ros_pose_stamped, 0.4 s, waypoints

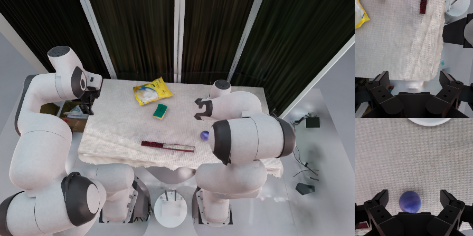R 391 -245 121, -1 0 -100, -25 -97 0, 85. L 332 345 353, 0 -1 -100, -100 0 0, 85. Camera -187 -43 1165, 49 0 -87, 1 -100 1
right_pose: {position: {x: 0.3915, y: -0.2452, z: 0.1209}, orientation: {x: 0.992, y: -0.126, z: -0.003, w: 0.001}}
right_gripper: {position: 0.0847}
left_pose: {position: {x: 0.3319, y: 0.3445, z: 0.3531}, orientation: {x: 0.708, y: -0.706, z: 0.002, w: 0.003}}
left_gripper: {position: 0.0849}

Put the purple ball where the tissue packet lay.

right_pose: {position: {x: 0.3353, y: -0.2203, z: 0.0833}, orientation: {x: 0.992, y: -0.129, z: -0.002, w: 0.000}}
right_gripper: {position: 0.0846}
left_pose: {position: {x: 0.3319, y: 0.3445, z: 0.3531}, orientation: {x: 0.709, y: -0.706, z: 0.002, w: 0.003}}
